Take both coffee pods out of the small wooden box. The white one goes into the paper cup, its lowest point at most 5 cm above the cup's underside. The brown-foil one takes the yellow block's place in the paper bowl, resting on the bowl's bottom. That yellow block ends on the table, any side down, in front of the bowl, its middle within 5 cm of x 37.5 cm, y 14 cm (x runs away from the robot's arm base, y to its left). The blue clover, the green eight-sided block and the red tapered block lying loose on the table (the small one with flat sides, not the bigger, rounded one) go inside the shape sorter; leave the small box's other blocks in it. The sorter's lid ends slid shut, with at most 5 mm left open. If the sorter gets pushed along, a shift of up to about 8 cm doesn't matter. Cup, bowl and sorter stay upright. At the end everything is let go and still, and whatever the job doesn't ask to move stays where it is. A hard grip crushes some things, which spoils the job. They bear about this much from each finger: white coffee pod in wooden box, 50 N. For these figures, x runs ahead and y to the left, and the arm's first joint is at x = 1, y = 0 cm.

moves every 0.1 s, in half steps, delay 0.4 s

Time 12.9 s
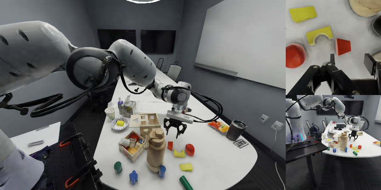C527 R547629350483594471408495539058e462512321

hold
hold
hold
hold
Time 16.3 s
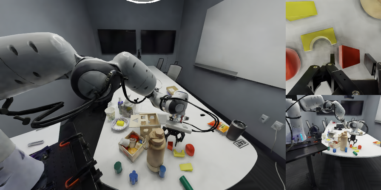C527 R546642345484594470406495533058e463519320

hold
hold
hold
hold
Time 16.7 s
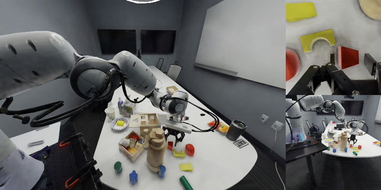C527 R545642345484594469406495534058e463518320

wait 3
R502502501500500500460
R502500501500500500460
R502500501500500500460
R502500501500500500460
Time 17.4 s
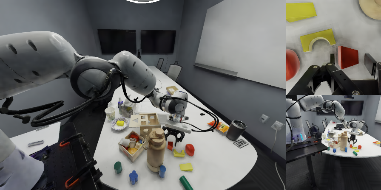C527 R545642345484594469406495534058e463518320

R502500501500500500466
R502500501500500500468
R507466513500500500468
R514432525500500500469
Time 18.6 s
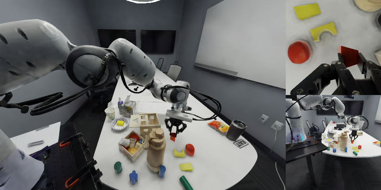C527 R550623353489595471411503546032e461507322

R427388519496552491490
R421404523496550491490
R416432534496550491490
R410454540496550491490
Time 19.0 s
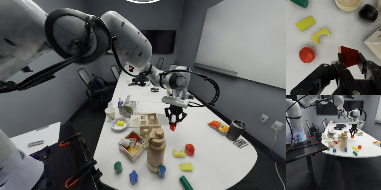C527 R547604356489596474426510567032e456493322

R408482545497548492490
R409500551498546490490
R429508538499534493490
R435516535499530493490
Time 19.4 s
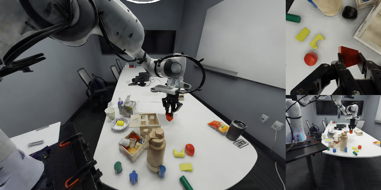C527 R539592363490596475447516583032e450482324

R443520529501526494490
R447520529501524494490
R452516525501520494490
R458510521502516496490
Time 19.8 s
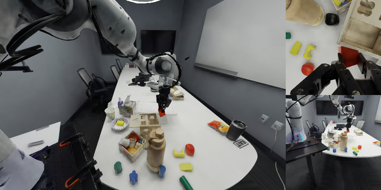C527 R529593371490596475465520591032e445478327

R464510513502516496490
R470508505502518496490
R475510501502518496490
R477510502502516496490
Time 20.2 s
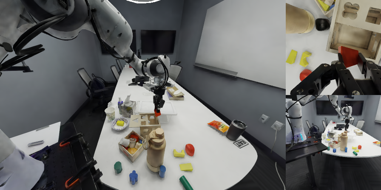C527 R523597376491596475476522594032e443478330

R477510502502514496490
R476510503501514498490
R476508503501512498490
R481504502503508499490
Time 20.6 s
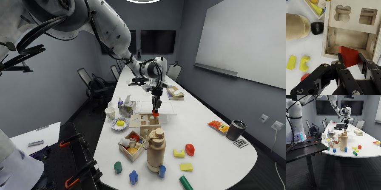C527 R521600377492597476485523596032e442478331

R484502501
R485498499
R486496497
R485496499
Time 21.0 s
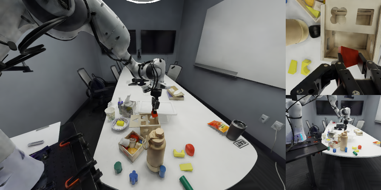C527 R520601378493597476491523597032e441478331

R487494498
R489494499
R494496499
hold
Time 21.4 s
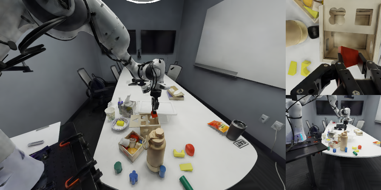C527 R519602378493597477492523597032e441477331

hold
hold
hold
hold
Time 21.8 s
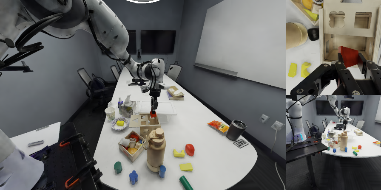C527 R518601378492597477492522597032e440476331

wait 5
R502522496
R503544490
R503564486
R502578483
R502584483
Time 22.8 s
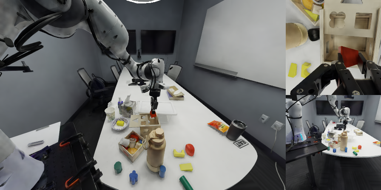C527 R518601378492597477492522597032e440476331

R504584484
R505576485
R506566488
R505556491
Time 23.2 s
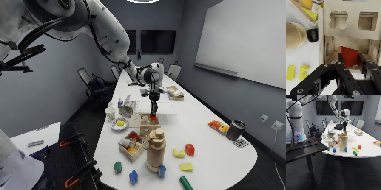C527 R517610375493597477492522597032e442479332

R504538496
R504532500
R504528500
R504526500
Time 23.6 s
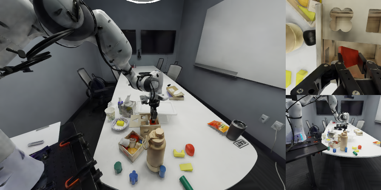C527 R517620373493597477492523597032e444484333

R504528500
R504530500
R504530500
R504528500
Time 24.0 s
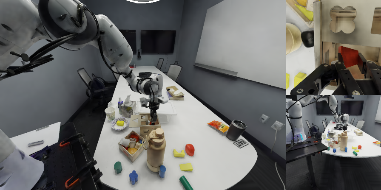C527 R517623372493597477492523597032e445486334

R506522501
R505518503
R506512505
R506510505
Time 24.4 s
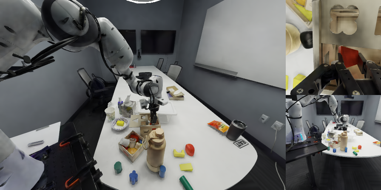C527 R517626371493597476492523597032e445487334

R506510505
R506510505
R505510507
R505508507
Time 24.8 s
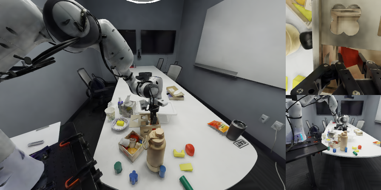C527 R517627371493597476492523597032e446488334

R504506506
R502504505
hold
hold
R498496499
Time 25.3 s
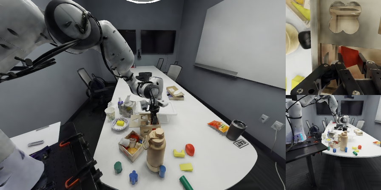C527 R518628371492597477492522597032e446489334

R497496496
R497496496
R497496496
R497496496
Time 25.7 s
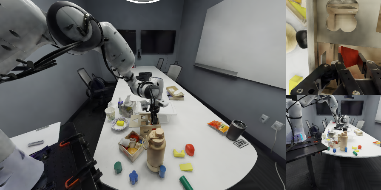C527 R518629372492597478492522597032e447490334

R497496496
R497496496
R497496496497500501514
R497496496
R498496499
R498496499499500502496
R500470504499500502491
R499444511500500500492
R500420518
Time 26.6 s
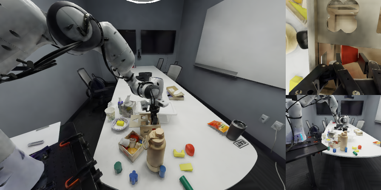C527 R518628372492597477492522597044e447489334

R498406521
R494392517
R490386511502500496500
R466406487504502496500
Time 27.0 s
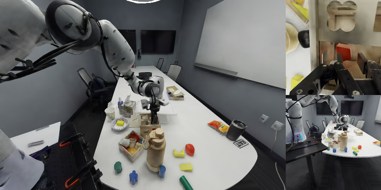C527 R519624373491597477492522597035e446487333

R438432462504504496500
R414454443504504496500
R405472436505504494500
R401482434506504492500
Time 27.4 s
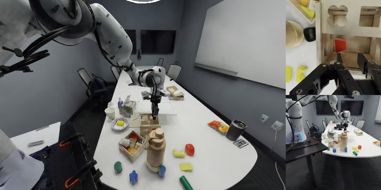C527 R520608377492597479492520598035e442479331

R397484432507506490500
R423488448505506491500
R423486448505506489500
R423486448505504489500
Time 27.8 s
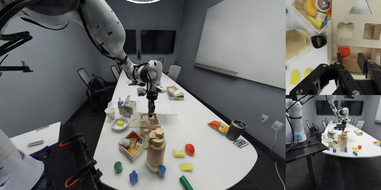C527 R509603370491598481493519598035e436468326

R415488441506504488500
R434488453505504489500
R432488448505504489500
R433490442508506488500
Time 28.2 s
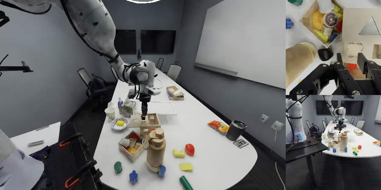C527 R499602363492598483494517598035e431460321

R426494433508506488500
R441492448505504489500
R449496441508504488500
R459502435508506488500
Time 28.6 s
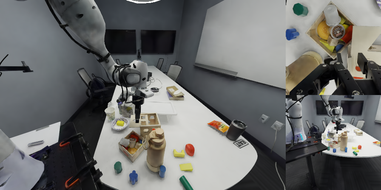C527 R489602356493599485496515599035e425455316

R460510419511506488500
R472518410510506489532
R485522405510504489532
R499524405510502489528
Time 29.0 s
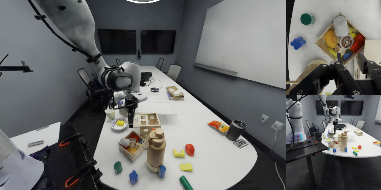C527 R482603347495599487498513599035e422451312

R502514434509500491519
R508518439509500491509
R516524438509500491500
R520532429509500491500
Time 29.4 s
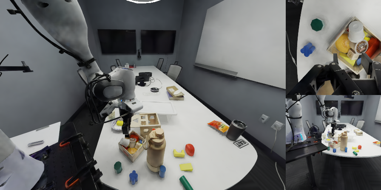C527 R479607333497599490502510599058e422449308

R516530446506500492500
R517536444506500492500
R519540445506500492500
R519544440508502493500
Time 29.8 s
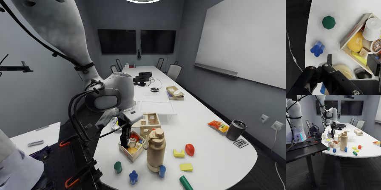C527 R481610323499600492503508600067e425450305

R517538448505502494500
R515538458505502494500
R514536471506500492500
R514536480506500492500
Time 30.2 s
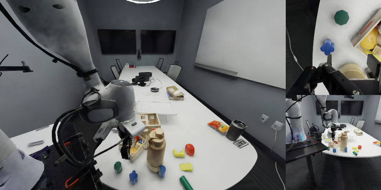C527 R484615314500600494504506600067e430452303

R515534483506500492500
R514530485504500493500
R517524488504500493500
R517522493504500493500
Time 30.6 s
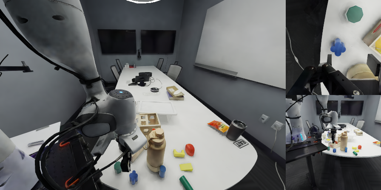C527 R485620307501600496505504600067e436455300

R516520495504500493500
R517518493504500493500
R515518492504500493500
R515514496504500493500
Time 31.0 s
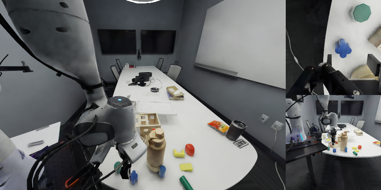C527 R486623304502600497505503600067e440458298

R513510500503500495500
R512506504503500495500
R511504505503498495500
R511504505503498495500
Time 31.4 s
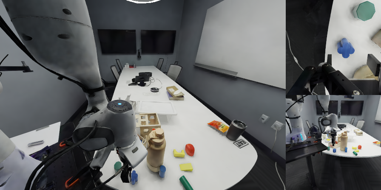C527 R486625302502600498506502600067e443459297

R509504505503498495500
R508504502
R506504501
hold
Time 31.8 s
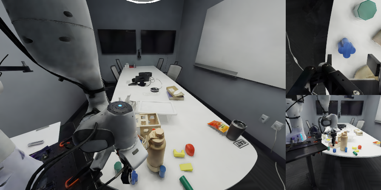C527 R487625302502600499506501600067e444460296

hold
hold
hold
hold
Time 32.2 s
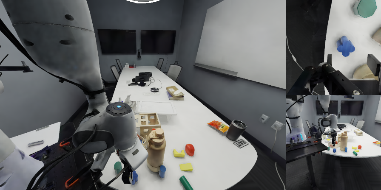C527 R488626302504600500505500600067e445461296

hold
R500520500
R500542500
R502558501
R502564501
R504560502
R504542502
R505534503
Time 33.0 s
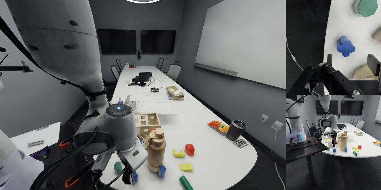C527 R488629302505600500505500600067e447464296

R505526503
R504524502
R504522502
R502522501
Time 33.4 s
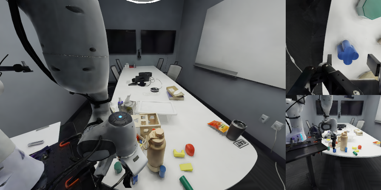C527 R488636303504600500505500600067e453470297

R502522501
R502520501
R502516501
R503510499
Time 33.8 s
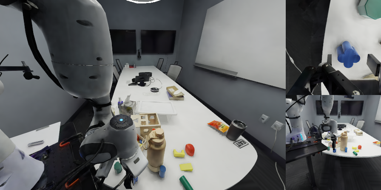C527 R488639303504600500505500600067e455473298

R503506499
hold
hold
hold
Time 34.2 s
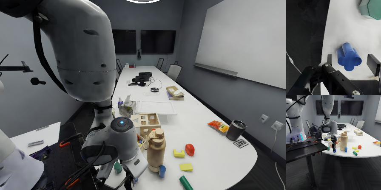C527 R488642303504600500505500600067e456475298

hold
R499500502500502500460
R499500502500502500460
R499498502500502500460
R500498500498502499460
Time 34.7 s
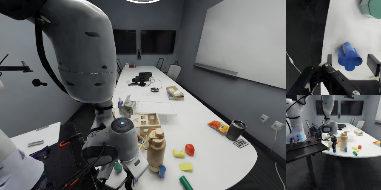C527 R489642303504600500505500600067e457475298

R500498500498502499460
R500498500498502499460
R498498499500502500460
hold
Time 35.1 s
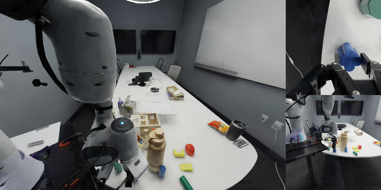C527 R489642303504600500505500600043e457475298

R496456500
R494412499
R488370514503498499490
R476338526505496503490
R468364524504496504490
R455374549505496507490
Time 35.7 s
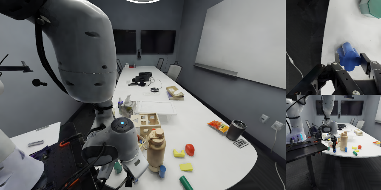C527 R490640303506600500505500600043e454472298

R443386572505498507490
R436392600505498507490
R433392614506496505490
R435392620506496505490
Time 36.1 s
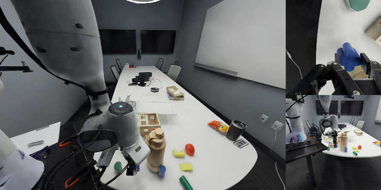C527 R490623308507600503503497600043e443460296

R438394619506496505490
R458408600504496504490
R479424586
R496438574503498504490
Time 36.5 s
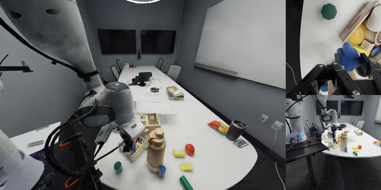C527 R484610327505600508501492600043e430451297

R502456553
R523468552502498505490
R538476553504498506490
R554480561504496506490
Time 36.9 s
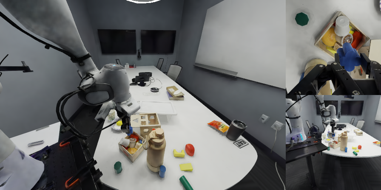C527 R480599343505599511499489599043e420446299

R547488553504498506490
R554500552503496508490
R562506549503496508490
R574510553503496508490
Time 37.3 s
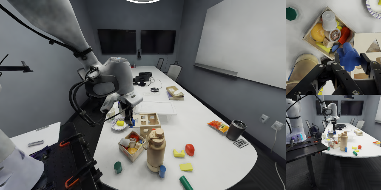C527 R485594351505599514498487599043e419446300

R564510541502496505490
R570512538500494504490
R573514537500492504490
R578512542499492506490
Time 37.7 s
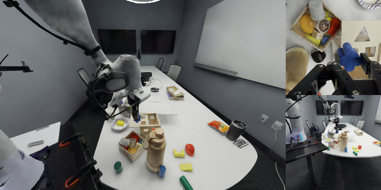C527 R494593359504599517498483599043e425449301

R570512535499492506490
R561518531500492504490
R552524526498492504490
R543524522498492504490
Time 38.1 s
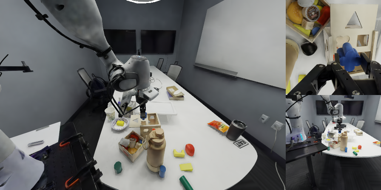C527 R504595366503598519498481598043e432453303

R536522518498490504490
R531518514498490504490
R528514507498492504490
R524512505496492503490
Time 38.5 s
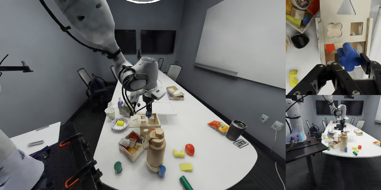C527 R511597371503598521498479598043e438458305

R521510504496492503490
R519508503496492503490
R520508501496492503490
R516506499496492503490
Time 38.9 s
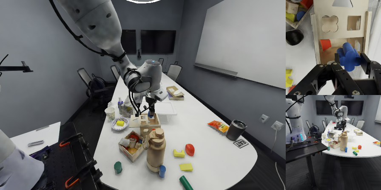C527 R515599374502597522497478597043e442462307

R512504495496492503490
R508502493496492503490
R505500491496492503490
R505500491495492502490
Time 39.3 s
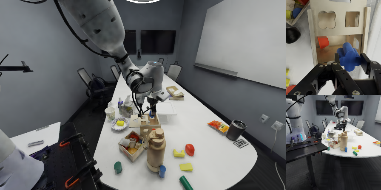C527 R517601376502597523497477597043e444464307

R503498490495492502490
R505498491496494503490
R503500495
hold
